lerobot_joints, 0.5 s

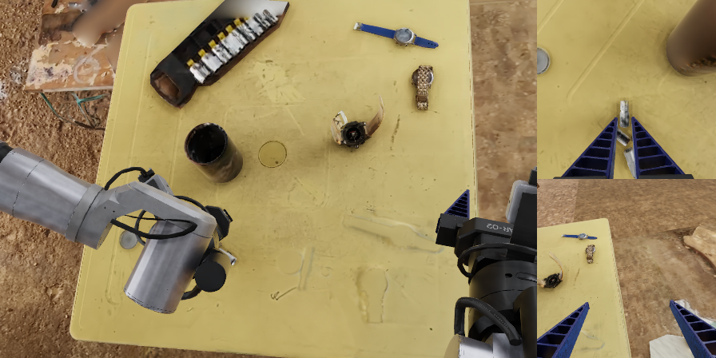R joints 2 -8 2 -120 -14 56 -95, 440 -203 166, 80 16 -57, 18 -98 -2, 103. L joints -54 44 -92 -107 34 83 -62, 265 220 24, 21 35 -91, 85 -52 0, 20. Camera 209 -135 857, 20 32 -93, 40 -89 -22
{"right_j1.pos": 1.6, "right_j2.pos": -8.5, "right_j3.pos": 2.2, "right_j4.pos": -120.0, "right_j5.pos": -14.1, "right_j6.pos": 55.6, "right_j7.pos": -95.3, "right_grip.pos": 100, "left_j1.pos": -54.1, "left_j2.pos": 44.5, "left_j3.pos": -91.9, "left_j4.pos": -107.3, "left_j5.pos": 33.8, "left_j6.pos": 83.0, "left_j7.pos": -61.8, "left_grip.pos": 19}

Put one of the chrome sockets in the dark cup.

{"right_j1.pos": 1.6, "right_j2.pos": -8.5, "right_j3.pos": 2.2, "right_j4.pos": -120.0, "right_j5.pos": -14.1, "right_j6.pos": 55.6, "right_j7.pos": -95.3, "right_grip.pos": 100, "left_j1.pos": -53.6, "left_j2.pos": 44.0, "left_j3.pos": -92.4, "left_j4.pos": -105.0, "left_j5.pos": 33.3, "left_j6.pos": 81.3, "left_j7.pos": -61.1, "left_grip.pos": 19}
